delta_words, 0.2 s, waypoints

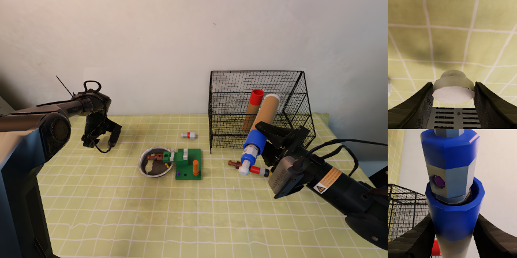R 145 287 252, -58 0 81, 0 -100 0, 40. L -418 502 422, -49 87 1, 2 2 -100, 43. Camera 548, -2 73 69, 100 2 0

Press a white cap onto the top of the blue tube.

R tipaway 0 close 40 L right 69 up 30 away 14 tipaway 13 ccw 2 tipright 7 close 43
